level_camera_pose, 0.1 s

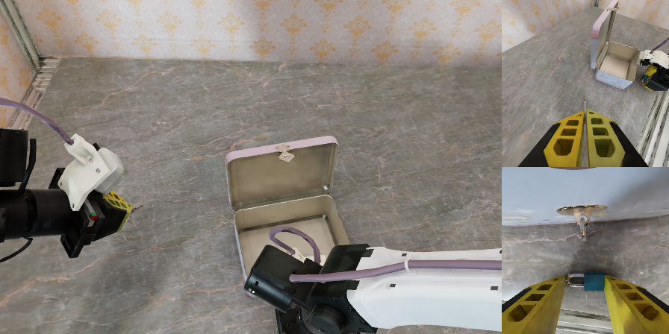R 77 685 227, -2 98 18, 99 0 14, 47. L -187 527 344, 64 62 45, 58 0 -81, 0. Camera 697, -1 78 62, 100 2 0
R519671307498598518599500514047 L453632336564562545558500419000

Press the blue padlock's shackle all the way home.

R520669301499600509599500515045 L453632336564563545558500419000
